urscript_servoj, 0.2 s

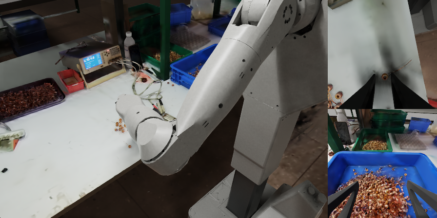R joints 31 -5 -3 125 -3 -27 0, 447 -260 175, 92 -2 -39, -1 -100 4, 89. L joints -13 59 -18 -101 -19 -2 66, 354 360 22, -6 -33 -94, -97 25 -3, 28. Camera -349 883 858, 58 -53 -62, -67 -74 0
servoj([0.5347, -0.0803, -0.0603, 2.1758, -0.0563, -0.4748, -0.0033]) # right
rq_move(2) # right
servoj([-0.2270, 1.0262, -0.3196, -1.7700, -0.3372, -0.0412, 1.1470]) # left
rq_move(175) # left

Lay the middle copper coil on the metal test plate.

servoj([0.5389, -0.0813, -0.0630, 2.1710, -0.0578, -0.4660, -0.0013]) # right
servoj([-0.2278, 1.0202, -0.3254, -1.7587, -0.3441, -0.0485, 1.1403]) # left
rq_move(181) # left
